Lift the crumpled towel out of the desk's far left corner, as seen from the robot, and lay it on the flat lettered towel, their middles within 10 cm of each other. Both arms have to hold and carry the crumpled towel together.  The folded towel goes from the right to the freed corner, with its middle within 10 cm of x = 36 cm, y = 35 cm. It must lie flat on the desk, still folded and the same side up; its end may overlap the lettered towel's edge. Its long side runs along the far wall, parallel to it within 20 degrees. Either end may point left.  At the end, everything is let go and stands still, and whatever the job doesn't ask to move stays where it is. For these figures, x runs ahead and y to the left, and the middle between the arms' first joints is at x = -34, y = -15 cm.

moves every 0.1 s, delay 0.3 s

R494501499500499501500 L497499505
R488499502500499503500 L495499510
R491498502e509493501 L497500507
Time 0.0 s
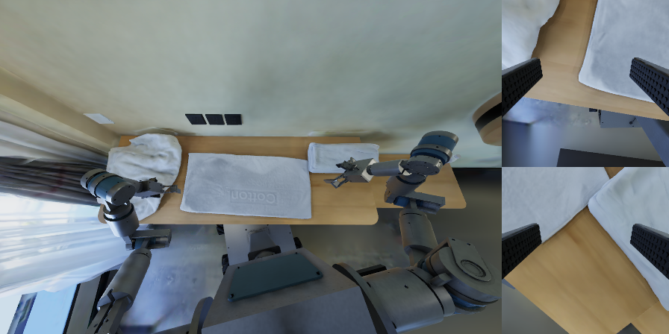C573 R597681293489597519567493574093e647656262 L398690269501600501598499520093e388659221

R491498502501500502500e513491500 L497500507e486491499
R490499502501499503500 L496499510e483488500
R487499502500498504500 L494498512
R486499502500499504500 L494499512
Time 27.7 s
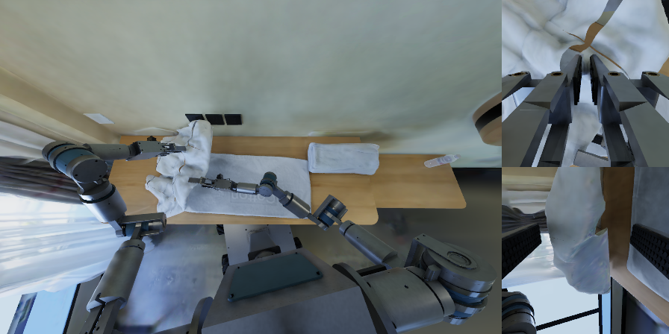C573 R428682282406531515530595494093e580678237 L420660317529586541589460520009e390644235

R498501501
R498501501
R497501500
R498501500e500497508
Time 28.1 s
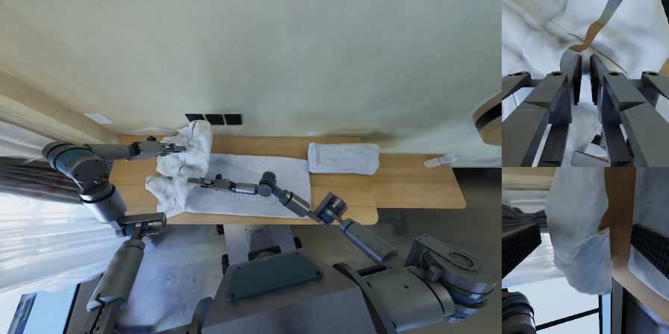C573 R426682282406531515530595494093e580677240 L420660317529586541589460520009e390644235

Re501497508
hold
hold
hold
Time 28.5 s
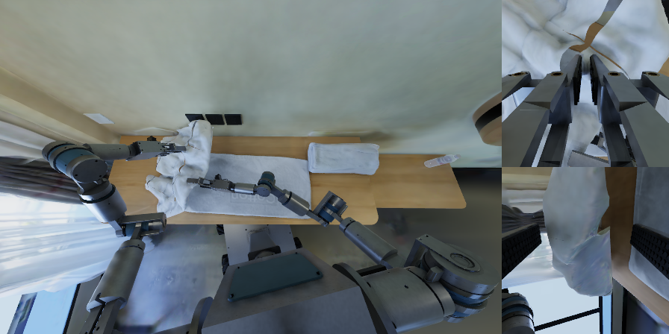C573 R425682282406531515530595494093e580677241 L420660317529586541589460520009e390644235

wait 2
R500499500500500499460
R500500500500500499460
R500500500500500500460
R500500500500500500460
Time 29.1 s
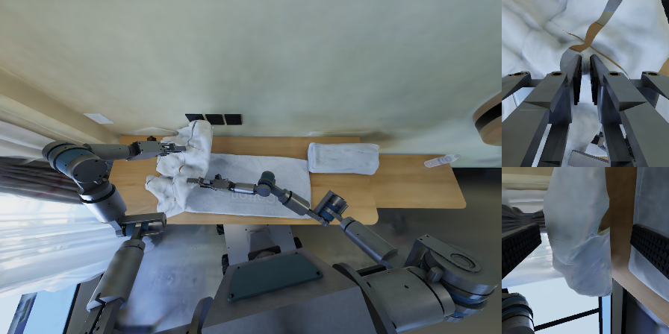C573 R425682282406531515531595494087e581677242 L420660317529586541589460520009e390644235

R500501500500500499460
R500500500500500500460
R500500500500500500460
R500500500500500500460
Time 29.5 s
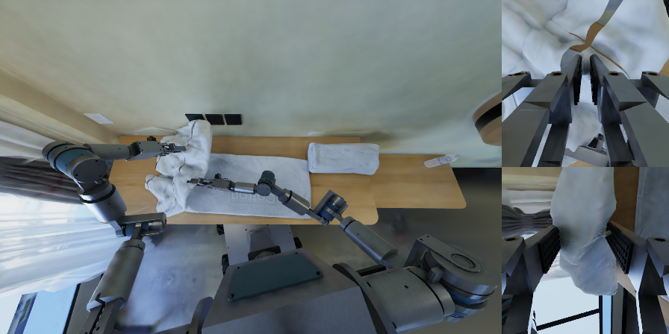C573 R425681282406531515530595495046e580676242 L419660317529586541590461520009e390644235

hold
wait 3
R501494499499500500490 L500495499499499499492
R503488498498499499490 L501490498
R506477496497498499490 L502479497497498499492
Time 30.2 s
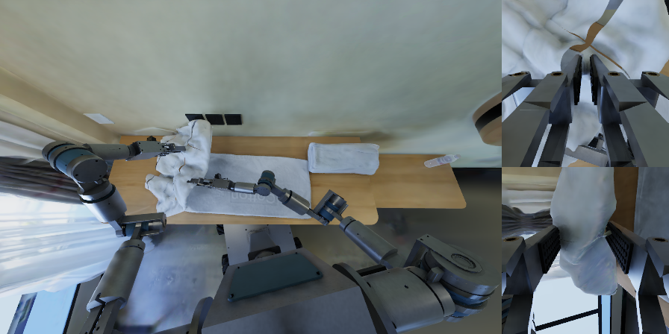C573 R425681283406531515530595495046e580676243 L419660317529586541590461520009e390643235

R507468494496497499490 L503471496496497499492
R509458492496496498490 L504462495496496499492
R511452491495495498490e495482528 L504457494495495498492
R513450491495494498490e495478531 L505455494495495498492
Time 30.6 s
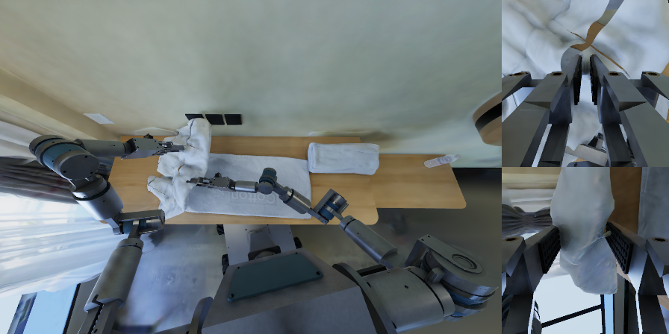C573 R427676281406532513531595491046e580675244 L420656316529587539589460523009e390640237

R513449490495494499490 L506455494495495498492
R519457492496493499490 L511462494496494499492
R525465494497492499490 L515469494496492499492
R522480497498493499490 L514483497498494499492
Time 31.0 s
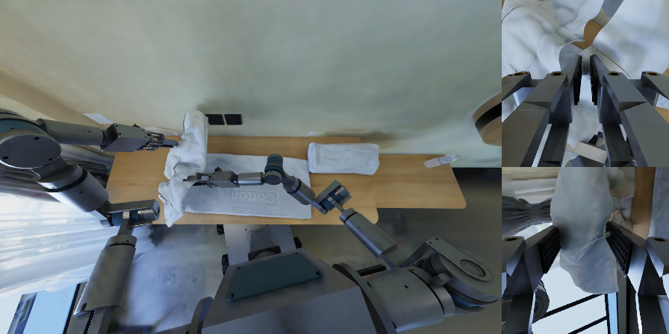C573 R432655278407536503535593486045e578668255 L422637313529590534585460534009e393624245

R516493500499495500490 L511494499500496500492
R514498500500496500490 L510499499500496500492
R514498500500497500490 L510499499499496500492
R514497500499497500490 L509498499499496500492e501498501
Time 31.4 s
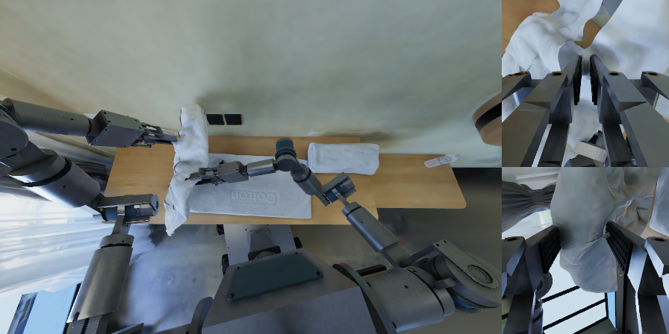C573 R441643276408537492538591486045e579662263 L427627311527591533581460543009e398614249

R514498500499496500490 L509498499500496500492e499498500
R510498500500497500490e500502498 L507499499
R510500500500498500490e500504495 L508501500500498500492
R512502499500497500490 L510503500500498500492
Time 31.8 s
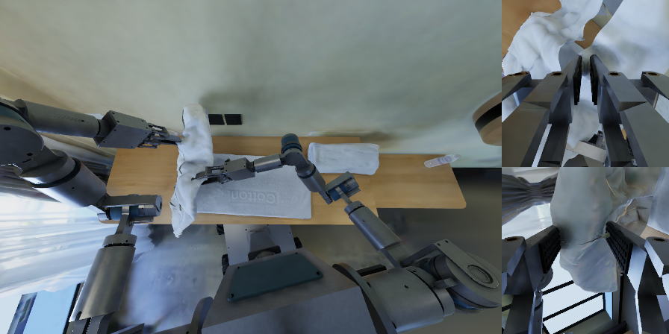C573 R447643276408537487539591487045e582662264 L431626310525591533579461548009e401614250

R514504500500497500490 L511504500500497500492
R514503500499497500490 L510504500500497500492
R513503500 L510504500500497500492e500502500
R513503501500498501490e505505496 L511504499500497500492e499502500
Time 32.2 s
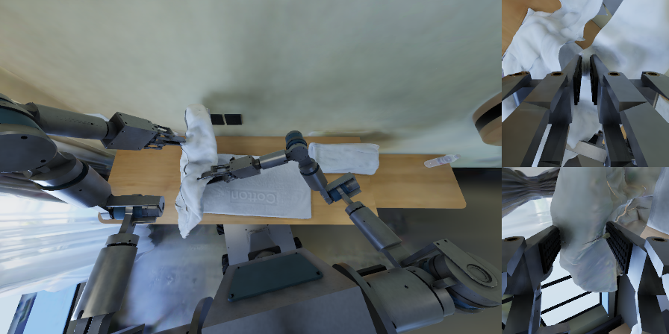C573 R451643277409538484540591490045e583663264 L435627310524591534577461550009e402614250

R514503500500497501490e504505496 L510503500500497500492
R510502499 L508503500
R510503500500498500490 L508504500500498500492
R512505500 L510505500
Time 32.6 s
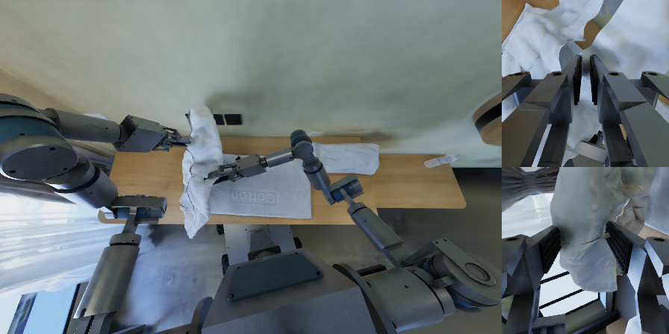C573 R458645277409537481540591491045e587664264 L440628309522591535575461553009e403616251

R513506501 L511506501
R512506500500499500490 L511507501500499500492e499504499
R512506500 L511507500e498503499
R513506500500498500490 L511506500500498500492
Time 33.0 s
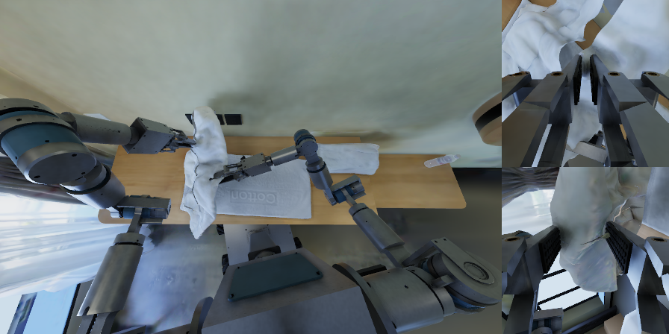C573 R463646277410537478540591491045e589666263 L444630309522591535574461555009e406617251

R513506500 L511506501
R510505500 L509505501500498500492
R510505500500499500490 L508506501
R511506500 L510507501
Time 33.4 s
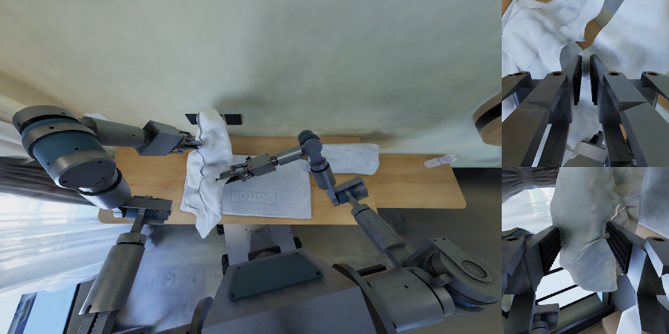C573 R468649277410537477540591492045e593667262 L448633309521591536573461556009e407619251

R512507500 L511508501
R512507500500499501490 L511508500e500504499
R512507500 L511507500500498500492e499503499
R512507500 L511507501
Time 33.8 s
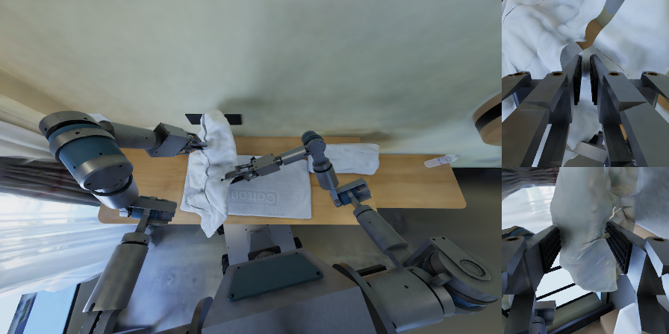C573 R473652278410538476540591493045e597669261 L453636309521591536572461557009e409621251

R512507500500499500490 L510508501
R510506500 L509506501
R510506500 L509506501
R511507500 L510508501
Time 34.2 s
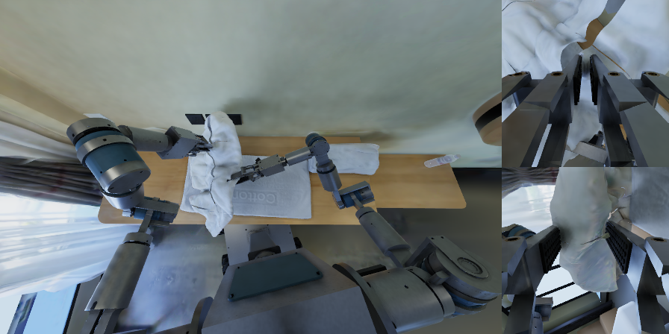C573 R478655278410537475540591493045e601671259 L457639309520591536572461558009e410622251

R511508500500499500490 L511509501500499500492
R511508500e504504494 L511508501e499503499
R512508500 L510508501e497502499
R512508501499499500490 L510508501501499500492
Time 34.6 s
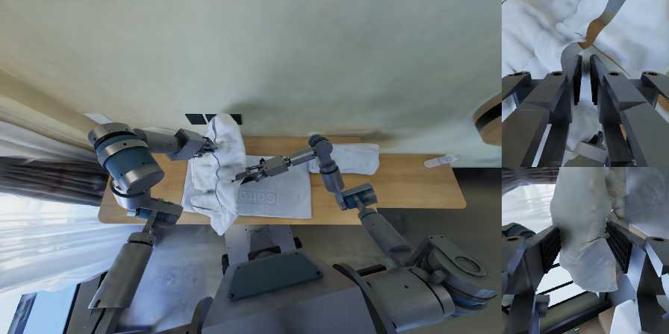C573 R482658278411537475540591493044e604672257 L462642309520591536571461558009e412624251

R511508500 L511508501
R509507500 L509507501500499500492
R510507500 L509507501
R511508500 L510508502e497500500
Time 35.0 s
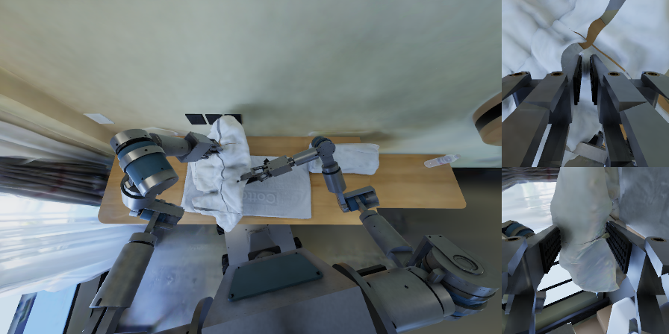C573 R486661278411537473540591494044e607674255 L466645309520591537571461559009e412626251

R511509500 L510509501e496500500
R511509501500499500490 L509508501
R511509501 L510508501500499500492
R511509501 L510509502
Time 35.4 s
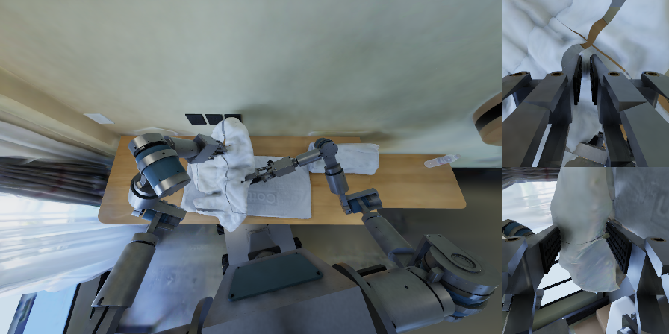C573 R491665279411537473540592494044e611675253 L470649310519591537571461559009e414627251

R511509500 L511509502
R509508500 L509507501e496499500
R509508500 L508507501e495498500
R510509500500499500490 L509508501501499500492
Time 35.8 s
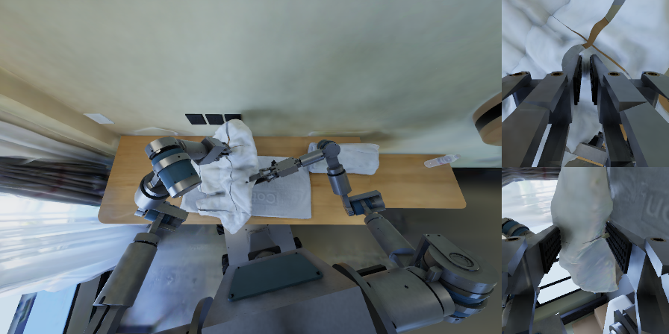C573 R496668279411537472540592495044e614676251 L475653310519591537570461560009e415628250

R511509500 L510509502
R511509501 L510509502
R511509501 L510509501500499500492
R510510500 L510509501e500499500
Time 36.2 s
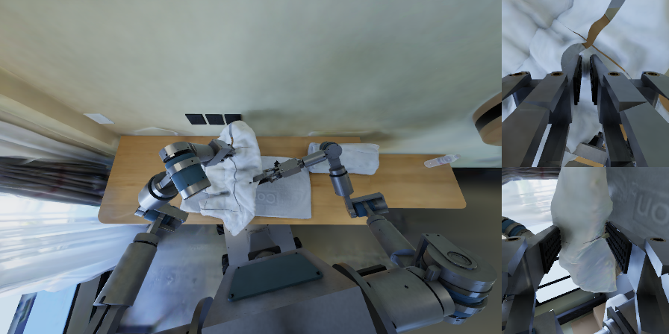C573 R500672279411537472540592495044e617677249 L479656310519591537570461560009e415629250

R511510500 L511509502e499499501
R509508500 L508507502
R509508500 L508507501
R510509500500499500490 L510509501
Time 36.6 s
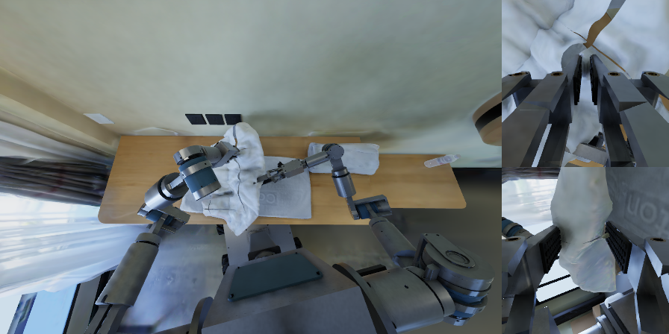C573 R505676280412537472540592495044e620677247 L483660310518591537570461561009e416630250

R510510500 L510509502
R510510501 L510509502
R511510500 L510509502
R511510500 L510509502500499499492
